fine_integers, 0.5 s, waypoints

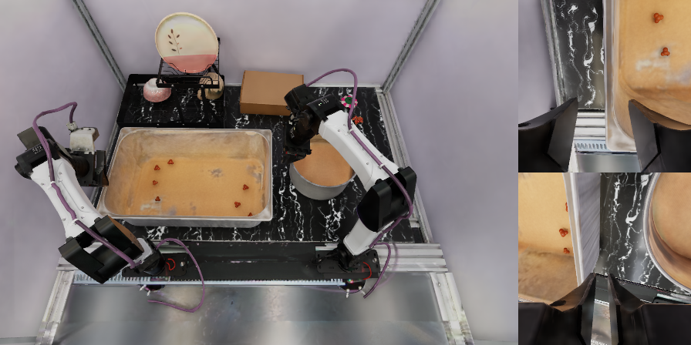R 271 -110 197, 19 28 -94, 1 -96 -28, 13. L 206 450 199, 46 4 -89, -3 -100 -6, 53. Camera -176 -18 937, 48 -1 -88, -2 -100 0
27126,-10999,19656,-28404,318,-2713,1285,20572,44995,19925,-30050,685,-7354,5305

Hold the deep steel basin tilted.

27308,-10946,19725,-28364,410,-2820,1194,20337,44790,19692,-30127,589,-7224,5387
